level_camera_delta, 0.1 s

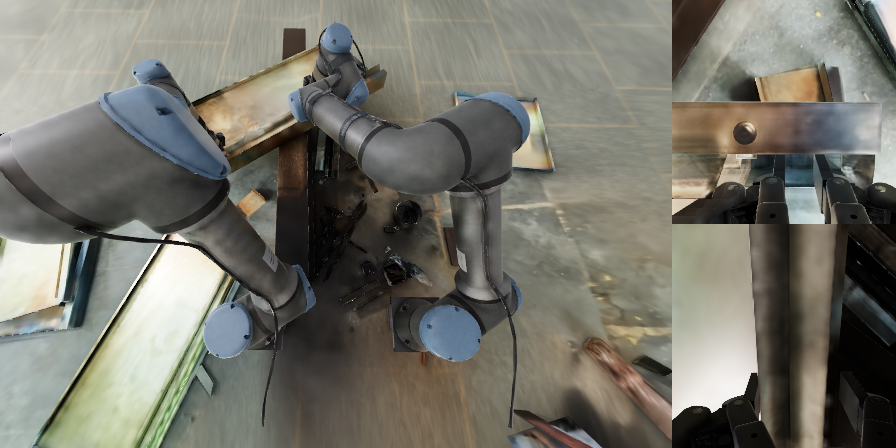R -89 658 713, -32 92 22, 56 37 -74, 56. L -432 688 492, 8 99 -13, -80 -2 -60, 21. Camera 948, 1 94 33, 100 -1 0

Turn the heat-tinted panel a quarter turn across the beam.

R496504496498503500499 L487503510499505500501
